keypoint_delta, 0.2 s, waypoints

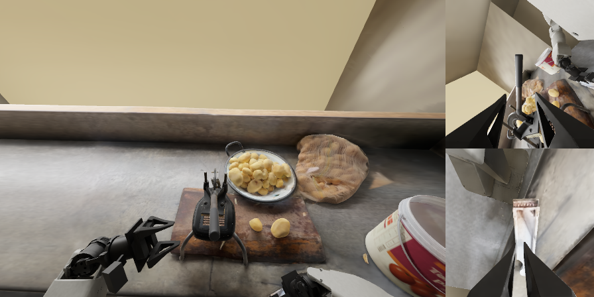R 265 787 84, -3 100 -1, -33 0 94, 13. L -127 406 154, 96 -21 16, 26 81 -53, 51. Base. Camera 810, 0 62 79, 100 -1 0

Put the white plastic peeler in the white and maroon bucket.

R500500500501500496498500505 L500500500501503497499496502 B500500500
